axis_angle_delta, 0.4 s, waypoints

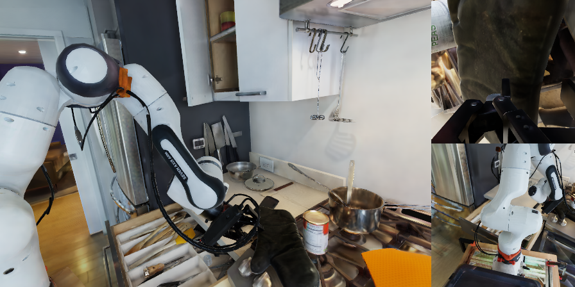R 555 -258 79, 52 -55 -65, -33 58 -75, 53. Camera -3 -570 566, 75 61 -24, 61 -79 -9

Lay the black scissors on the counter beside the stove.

position: -4.1 6.6 4.8; rotation: 0.61 0.21 -0.76 10.7; gripper: 5.2
